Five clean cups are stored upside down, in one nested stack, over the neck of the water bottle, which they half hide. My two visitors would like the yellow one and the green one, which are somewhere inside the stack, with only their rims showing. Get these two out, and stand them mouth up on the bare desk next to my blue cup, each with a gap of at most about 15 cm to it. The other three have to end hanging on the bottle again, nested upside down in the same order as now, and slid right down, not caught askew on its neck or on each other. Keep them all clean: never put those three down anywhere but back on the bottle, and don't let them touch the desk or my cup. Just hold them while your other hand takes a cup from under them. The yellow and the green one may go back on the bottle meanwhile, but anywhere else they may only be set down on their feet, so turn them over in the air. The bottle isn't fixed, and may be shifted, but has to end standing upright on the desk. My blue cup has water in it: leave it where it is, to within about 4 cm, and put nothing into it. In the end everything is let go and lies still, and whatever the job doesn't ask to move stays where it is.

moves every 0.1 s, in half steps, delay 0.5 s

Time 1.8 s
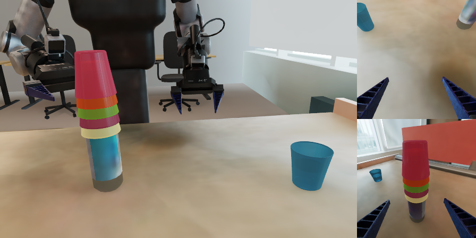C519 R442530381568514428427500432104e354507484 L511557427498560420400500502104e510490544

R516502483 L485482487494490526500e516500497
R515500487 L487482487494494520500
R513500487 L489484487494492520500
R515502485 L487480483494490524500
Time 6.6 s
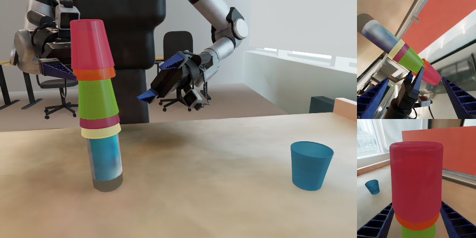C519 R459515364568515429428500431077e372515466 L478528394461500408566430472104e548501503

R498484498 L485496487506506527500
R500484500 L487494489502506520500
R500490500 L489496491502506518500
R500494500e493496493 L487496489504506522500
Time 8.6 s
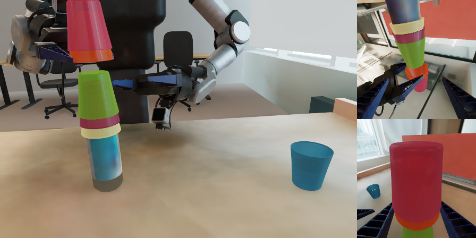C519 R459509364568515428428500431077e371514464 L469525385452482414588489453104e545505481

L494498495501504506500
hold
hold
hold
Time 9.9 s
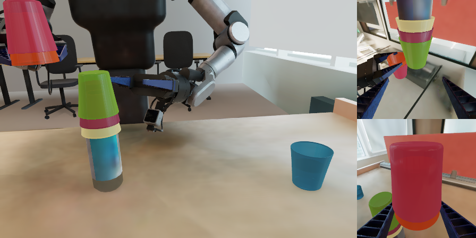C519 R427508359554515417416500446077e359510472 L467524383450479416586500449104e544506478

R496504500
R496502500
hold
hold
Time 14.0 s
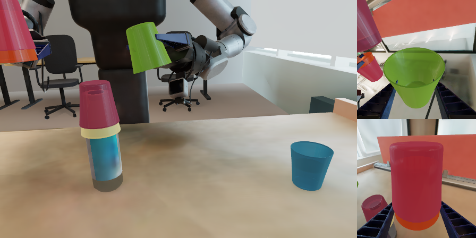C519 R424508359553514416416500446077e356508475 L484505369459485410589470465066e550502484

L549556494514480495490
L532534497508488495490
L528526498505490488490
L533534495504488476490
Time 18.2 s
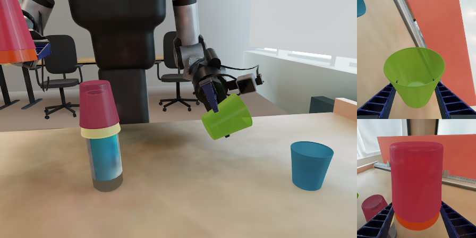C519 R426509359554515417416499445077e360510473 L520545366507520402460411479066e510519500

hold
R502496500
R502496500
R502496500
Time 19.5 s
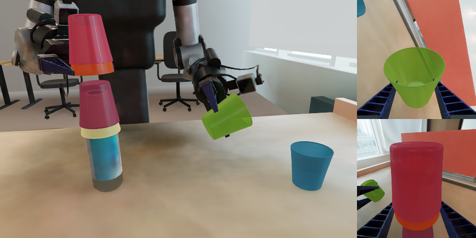C519 R458514364568514428427499432077e372515467 L520545366507520402460411479066e510519500

R500526500 L498528500503508464490
R500530502 L498530500503508464490
R498530502 L498530502503508462490
R498530502e488496499 L498530502503508462490
R498532500 L498530500503508462490
R498532500 L498530500503508462490
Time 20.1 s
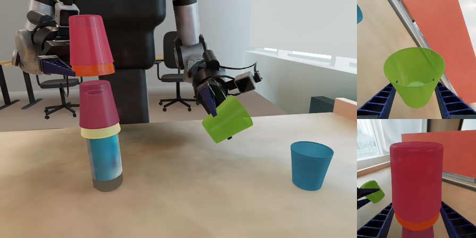C519 R459516364568513428427499431077e372515468 L520548365507520402443420480066e511519499

R498528500 L498530500503508462490
R498528502 L498530502503508462490
R500530502 L498528502503508464490
R498532502502498500490 L498530500505508464490
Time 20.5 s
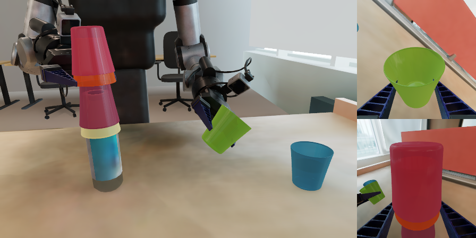C519 R459521364568514428427499432077e371515468 L520553365507520402422441482066e511519498

R498532502 L500530500503508462490
R496530498 L500528500503508462490
R498528500 L500532502503508464490
R498526500 L500530500502506474490
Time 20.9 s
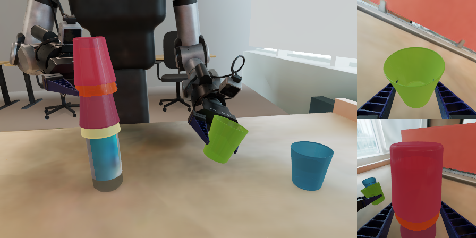C519 R459525364568513428427499431077e370515468 L520559365507520402407466486066e510519496

R500526500 L502532502503504484490
R498522500 L500524502501502492490
R498518502 L500520502
R498512500502500500526 L500512500500500500534
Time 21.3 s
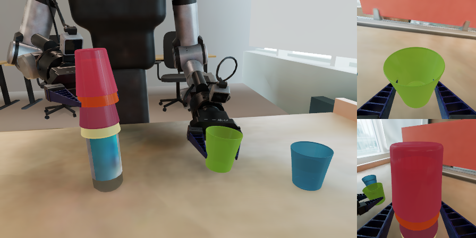C519 R459530364568513428428500431077e369514467 L519564365507520402401494492066e508520494

R498508500502500500526 L502504500502500500534
R496504500500500500521 L500500500500500500524
R496506500 L500502502500500500506
R498506500 L500504502
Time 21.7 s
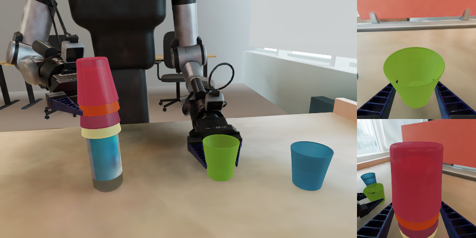C519 R459534364569514428428500431077e369514467 L519569365506520402400501494066e507520492

R498506502
R498504502
R498508500 L499498506
R498512500 L499494510
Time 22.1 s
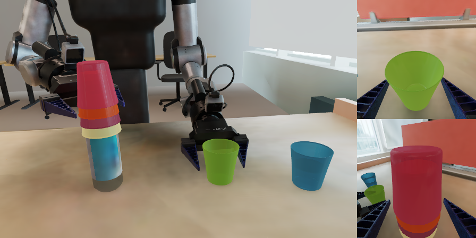C519 R459534364569513429428500431102e369514466 L519569365506520402400501494098e507520492

R500518502 L498488518
R500522502 L498484522
R500516500 L499490516
R500510500 L499490514
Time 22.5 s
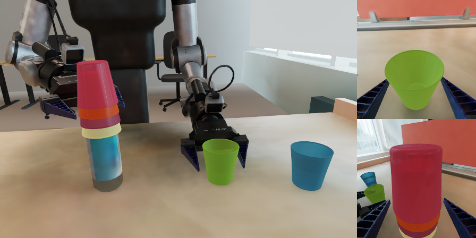C519 R459535364569513428428500431102e369514466 L519569366507520402400501494098e507520493

R500506500 L500486518
R500508500 L501490516
R500504500 L499490514
L499488514
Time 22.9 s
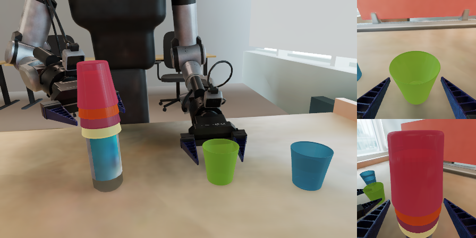C519 R459538364569514428428500431102e369514466 L519567369507520402400501494098e507520496

L499488516
L499494510
L499496510
L499494510
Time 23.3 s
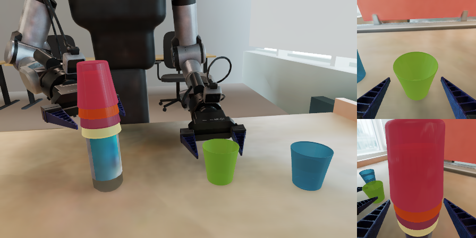C519 R459539364569514429428500431102e369514466 L519565372506520402400502494098e507519500

L499492512
L499492510
L499496508
L499496508
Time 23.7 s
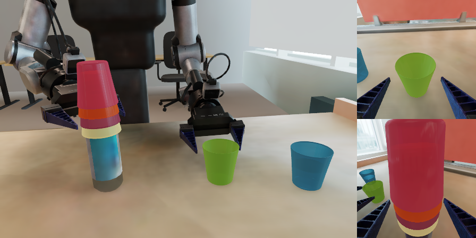C519 R459539364569514429428500431102e369514466 L519563374506520402400502494098e507518503

L499496508
L499494508
L499494508
L499494510
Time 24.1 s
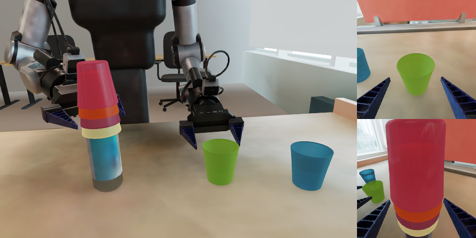C519 R459539364569514429428500431102e369514466 L519561376507520402400502494098e508518506

L499496510
L499498506
L499498506500500502505
L499496508500500502505
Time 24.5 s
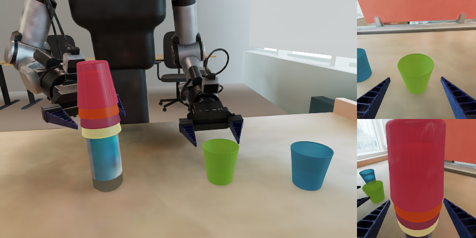C519 R459539364569514429428500431102e369514466 L519560377507520402400502494098e508517507

L499494508
L497494508
L497496506
hold
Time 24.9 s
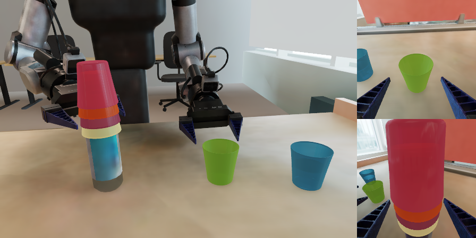C519 R459539364569514429428500431102e369514466 L519559379506520402400501494100e508517509

hold
hold
hold
R500500500500500500460 L496498502499500508500
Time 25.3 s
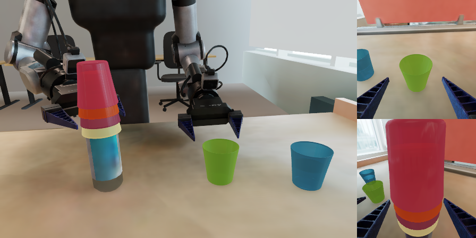C519 R459539364569514429428500431102e369514466 L518558380506520402400501494103e508517510

R500500500500500500460 L492492503497500514500
R500500500500500500461 L485486507496500524500
R500500500500500500474 L481480508495500530500
R500500500500500500474 L488486505496500518500
R500500500500500500473 L488488505496500520500
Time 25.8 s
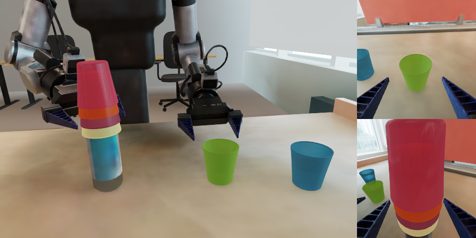C519 R459539364569514429428500431089e369514466 L518558380506520402400498494103e508516511

L483482507495500530500
L488488505496500518500
R500494500 L486486505496502518500
R500488500 L481482506496502528500
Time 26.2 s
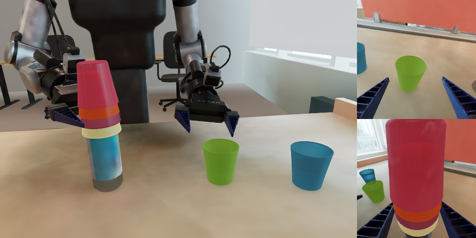C519 R459539364569514429428500431077e369514466 L515555382503518402402482494103e510515513

R500488498 L490486505496502518500
R500478498 L488488505496502520500
R500470498 L483482507497500530500
R500474498 L488488505498500520500
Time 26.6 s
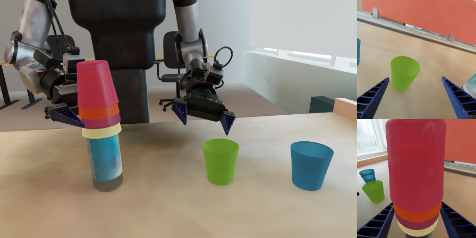C519 R459539364569514429428500431077e369514466 L512552383500516401406465494103e512514514

R500476500 L486486505498502520500
R500472500 L483484507498502528500
R502474498 L488486505496502518500
R500476498 L488486505498502520500
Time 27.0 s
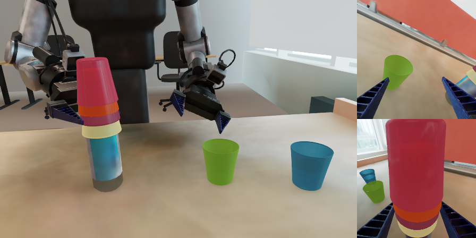C519 R459536364569514429428500431077e369514466 L509549384497513401414448496103e515513516

R500472500 L483482507499502530500
R500474500 L488488505498502518500
R500476500 L486488505498504518500
R500474500 L481484506499504530500
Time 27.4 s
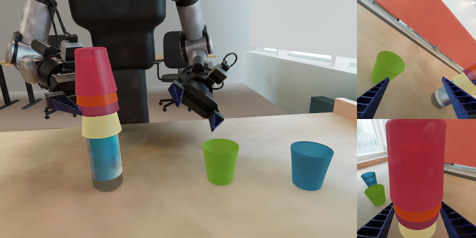C519 R459532364569514429428500431077e369514467 L507547385494511401423436498103e517512517

R500474498 L488486505498502520500
R500474498 L488486505498502518500
R500472500 L483482507500504528500
R500474498 L488486505498502520500
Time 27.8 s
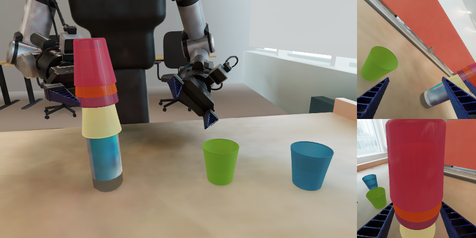C519 R459529364569515429428500431077e369514467 L504544386490510401435424499103e520511518

R500474498 L488486505500502520500
R500470498 L481482506501504530500
R502472498 L488486505500504520500
R494480497500502498490 L486492501500504520500
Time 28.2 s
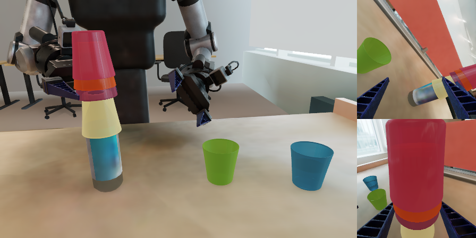C519 R459524364569515429428500431077e369514467 L501541387487507401451413501103e523510518

R486482497 L482490498499504532500
R478484496498504500490 L478492498501506536500
R472492496498506500490 L478496496503508534500
R480498498 L486496497500504520500
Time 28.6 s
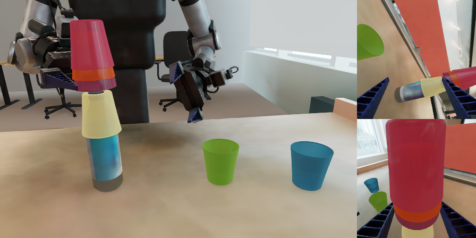C519 R459520364569514429428500431077e370514467 L498539389484505401465406501103e526509518

R478496496 L486498497500504520500
R474494496500504500490 L482498496503506532500e526498474
R480494496 L486498495502506520500
R482494498500504498490 L484496497502506520500
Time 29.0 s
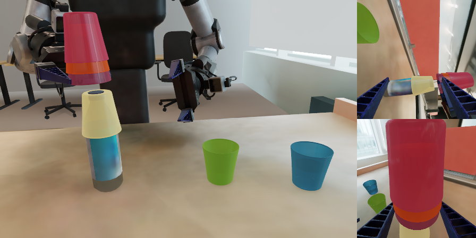C519 R455518364567514427426500433077e369514468 L494537388479502402489401500103e530509515

R474494496500504498490 L482494496503506532500
R480496496 L486498497502504520500
R480494496500504500490 L486498497502506520500
R476494498500504500490 L482496494503508530500
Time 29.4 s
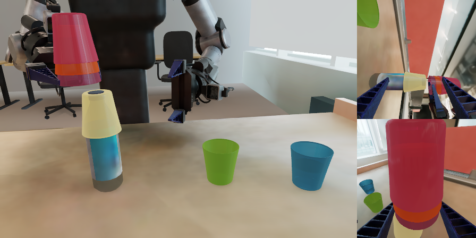C519 R451518363565515426425500434077e367514469 L492537388476500403505400499103e534508512

R480494496 L486498495502506520500
R480496496498504498490 L486498497504506520500
R474494496498506498490 L484496497505506531500
R480498498 L486496497502504520500
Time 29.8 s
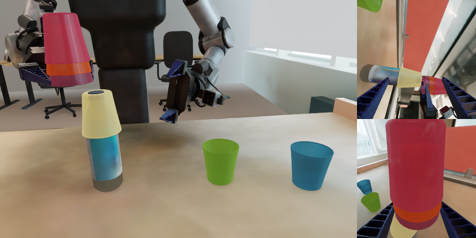C519 R447518362564515424423500436077e365513470 L488536387473497404525403496103e537508507

R480494498 L486498497504506520500
R474496496500504500490 L482496494507508531500
R480494496 L486496495502506520500
R482494498 L486498497502506520500
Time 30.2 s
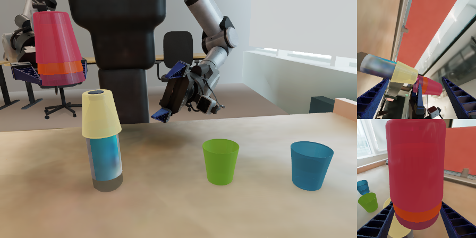C519 R443518362561514422421500438077e364513472 L485535387469494405543410491103e539508503

R476494496500504498490 L484498497508510529500
R478496496 L488498497504508518500
R482496498500504500490 L488496497504506520500
R476494496498504500490 L482496496507508531500
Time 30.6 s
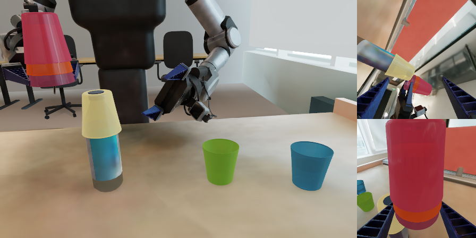C519 R439518361560515421420500440077e362512473 L482535386466492406557419486103e540508499

R480494496 L486496497504506520500
R482496498500504500490 L488498495505506516500
R478498498 L486496495506508525500
R480496496 L486496495504508520500
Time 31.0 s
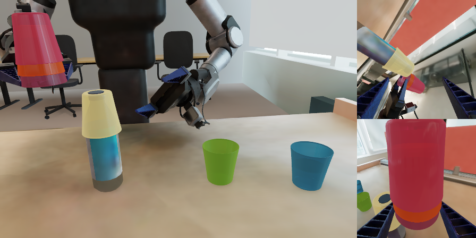C519 R435518361558515420419500441077e361511474 L480534386463490408568429480103e541508495

R480496496500504500490 L486498497506508519500
R480498496 L488498497506508521500
R484496499500504498490 L488496497504506518500
R486494497 L490498497505506514500
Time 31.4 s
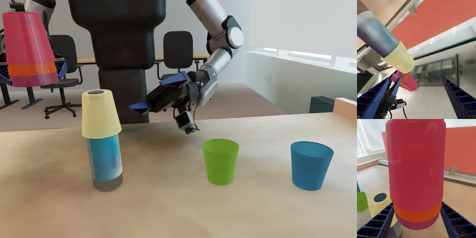C519 R431518360556515419418500443077e359510475 L476533385460487409580446473103e541509491

R488494499 L490496497505506516500
R488494499 L490496497505506516500
R488496499498502500490 L488498497507506517500
R490496497 L488496497505506516500
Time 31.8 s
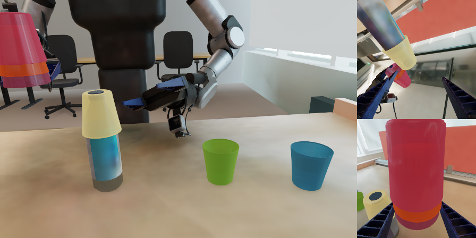C519 R427518359554515417416500445077e358510476 L474533385457485411585459466103e541509487

R494498497 L494496497501504510500
R496498498 L494498497503504508500
L490498497505506512500
L490496497505506514500
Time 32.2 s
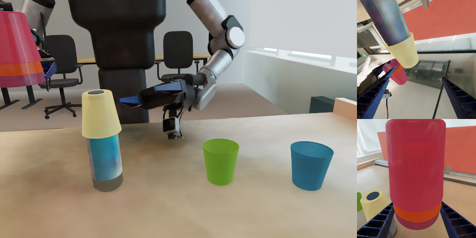C519 R425517359554515417416500446077e357509477 L472533384455484412587471460103e541509485

L490496497505506514500
L490498497503504512500
L492498497503504512500
L490496497505506514500
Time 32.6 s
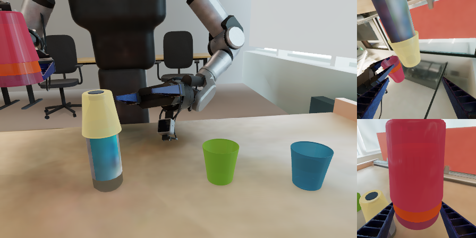C519 R425517359553514417416500446077e356509477 L470533384453483413588480456103e541509483

L490496497507506515500
L490496497505506514500
L494498497501504508500
L496498498
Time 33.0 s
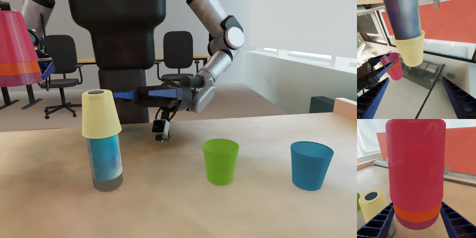C519 R424517359553514417416500446077e356509477 L469532384452481414588491453103e540509481

hold
hold
hold
hold
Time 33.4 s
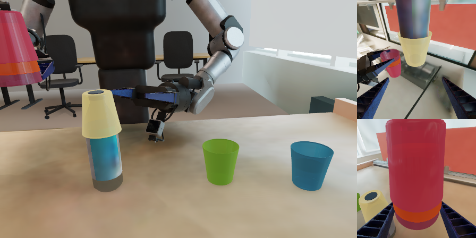C519 R424517359553514417416500446077e356509477 L467532383450479416586500449103e539509479

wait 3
L491498485
L481498468
L472498449
L469500439
L476498450
L478500452
L475502446
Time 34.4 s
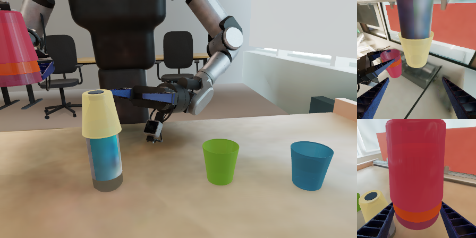C519 R424517359553514417416500446077e356509477 L464531381450479416586500449103e537510476

L476498454
L485502467
L494504481502500500460
L499500492500500500460
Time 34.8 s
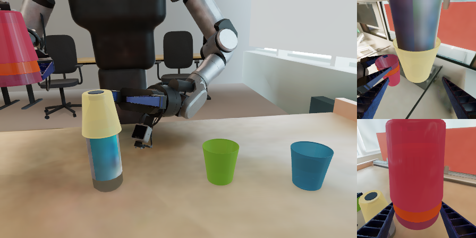C519 R424517359553514417416500446077e356509477 L459531370450479416586500449103e530512469

L502502498500500500461
L502502500502500500480
L500500500502500500488
L502500500500500500488
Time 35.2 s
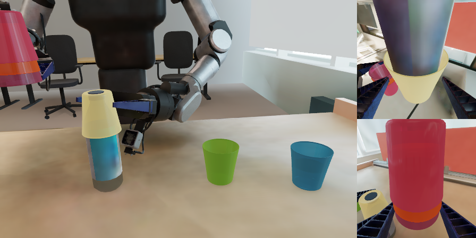C519 R424517359553514417416500446077e356509477 L454531363450479416586500449090e526512463

L504502498500500500488
L502488500
L500472500
L500434500
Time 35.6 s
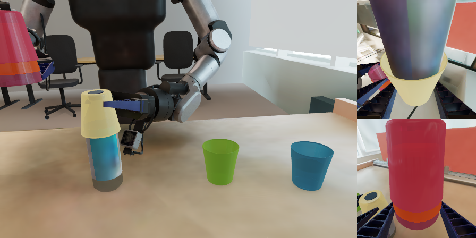C519 R424517359553514417416500446077e356509477 L454531363450479416586500449063e525512463

L500406500
L508390505498500500490
L513392507496498498490
L536426519493494491490
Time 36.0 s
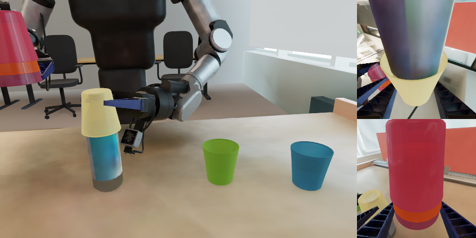C519 R424517359553514417416500446077e356509477 L455529363450479416586500449063e528511464

L556460529491490485490
L558486525495490486490
L556488525493492485490
L562496529492490481490
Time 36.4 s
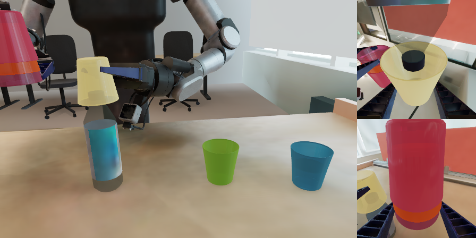C519 R424517359553514417416500446077e356509477 L456510363450480416586497449063e535510470

L567500532492488479490e533480555
L542498522495494488490
L543510514499492488490
L557520517499486484490
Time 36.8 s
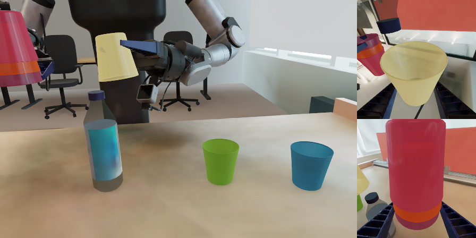C519 R424517359553514417416500446077e356509477 L467504368453481414588485455063e541508480

L569528520502484480490
L541514514501490488490
L540520507503490492490
L549532508505486490490
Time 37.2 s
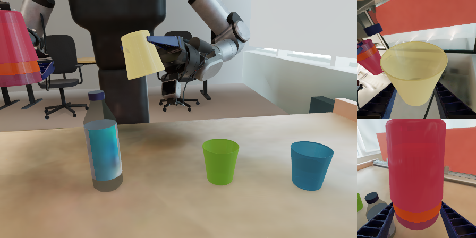C519 R424517359553514417416500446077e356509477 L477505373456482412588474461063e546505487

L563542510505482486490
L544530506505486490490
L544530506505488490490
L553534509507486489490
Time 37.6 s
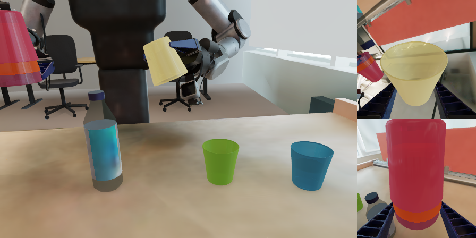C519 R424517359553514417416500446077e356509477 L488509376463488408588464470063e548503496

L563542512507482487490
L543530508505488492490
L545530508507488491490
L555534509507484487490
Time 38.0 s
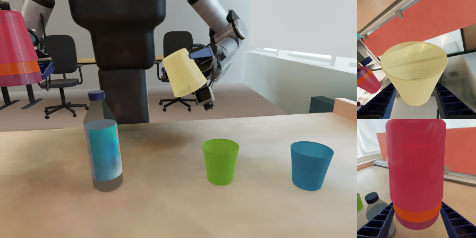C519 R424517359553514417416500446077e356509477 L497516377471493404588458477063e547503501

L563542512509482489490
L542530506507490493490
L540526505505492484490
L549532508506488472490
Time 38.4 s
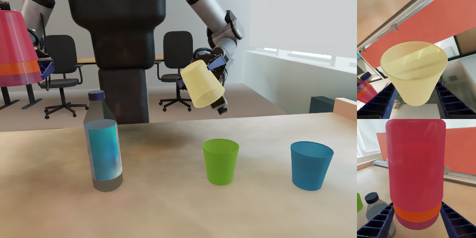C519 R424517359553514417416500446077e356509477 L509523379482500402585450484063e544503507

L545530508505490464490
L532520507503496462490
L526516504501496462490
L526518504503496462490
